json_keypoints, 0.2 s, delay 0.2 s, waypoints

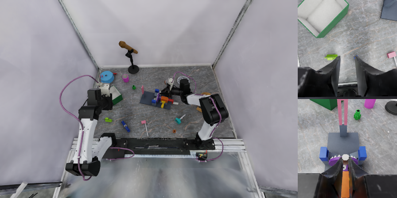R 363 -47 135, 28 94 -20, 96 -28 2, 11. L 215 294 237, 70 -6 -71, -10 -100 -1, 27. Camera -173 0 971, 50 5 -87, 1 -100 -5
{"right": {"points": [329.5, -160.0, 159.1, 348.5, -43.0, 134.4, 378.3, -51.8, 135.1]}, "left": {"points": [131.0, 301.4, 322.7, 212.9, 271.0, 237.2, 217.4, 317.6, 237.7]}}

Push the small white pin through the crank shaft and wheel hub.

{"right": {"points": [327.6, -159.7, 152.8, 350.7, -43.9, 129.5, 369.9, -49.4, 129.7]}, "left": {"points": [130.0, 301.7, 321.7, 212.2, 270.9, 236.5, 216.9, 318.3, 237.2]}}
